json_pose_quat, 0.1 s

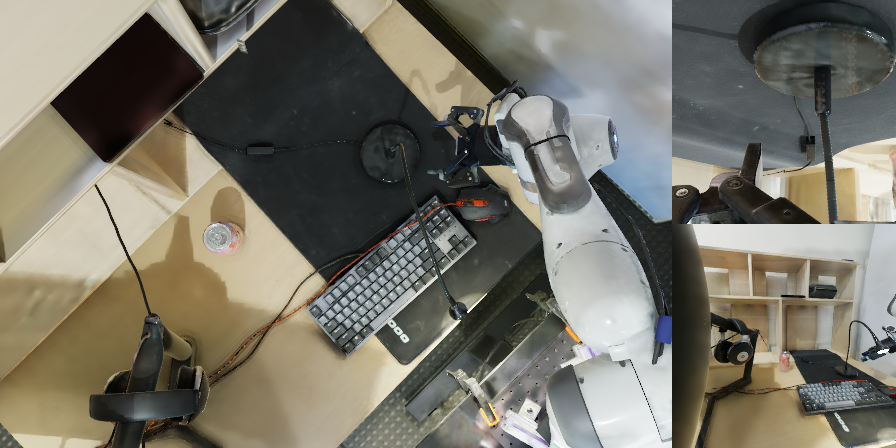R 613 -140 122, 57 49 -66, -67 74 -3, 88. Camera 576 150 1396, 4 -4 -100, -69 -72 0
{"arm": {"position": [0.613, -0.140, 0.122], "rotation": [0.391, -0.332, 0.848, 0.134], "gripper": 0.088}}

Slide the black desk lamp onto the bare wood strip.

{"arm": {"position": [0.620, -0.144, 0.123], "rotation": [0.401, -0.338, 0.841, 0.132]}}
